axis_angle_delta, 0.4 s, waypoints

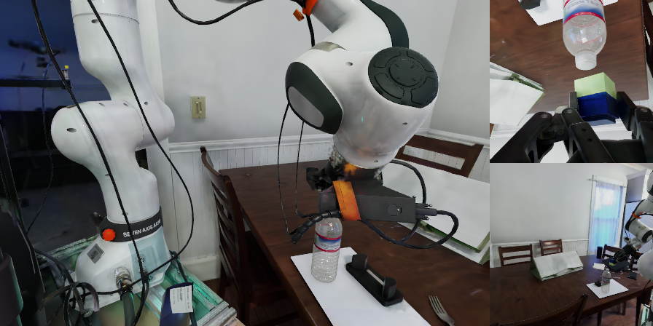R 307 -328 266, 59 42 -69, -58 81 -1, 44. Camera -198 -549 497, 68 67 -30, 70 -71 0

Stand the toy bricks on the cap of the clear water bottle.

position: 2.5 1.2 -1.2; rotation: -0.02 -0.02 -1.00 1.0; gripper: 0.4
